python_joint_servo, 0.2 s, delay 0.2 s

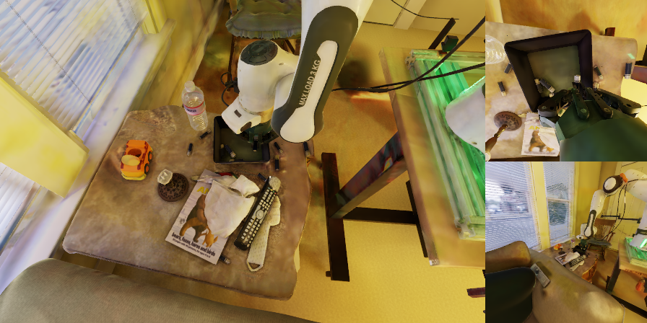R joints 1 55 -3 -121 4 175 -91, 492 -20 55, -3 -1 -100, -100 4 2, 14. Camera 496 383 721, 4 -45 -89, -100 -9 0
arm.servo_j([0.022, 0.968, -0.045, -2.116, 0.061, 3.060, -1.580])
arm.gripper.move(0.014)

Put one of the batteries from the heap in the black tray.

arm.servo_j([-0.010, 1.040, -0.019, -2.034, 0.052, 3.071, -1.605])
arm.gripper.move(0.000)
